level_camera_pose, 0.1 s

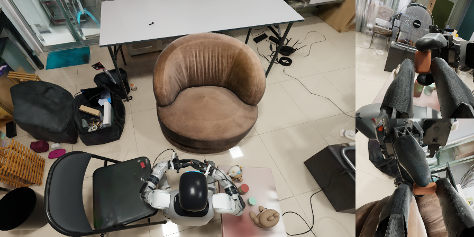R 79 1065 409, -89 7 45, 9 -94 33, 23. L 65 1071 413, 97 -22 4, -4 -33 -94, 15. Camera 1637, -1 82 57, 100 1 0
R520766352411507545509406533023 L516768353597478504496467406015

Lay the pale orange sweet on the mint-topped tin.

R520766352411507544509406533000 L516768353597478504496467406042
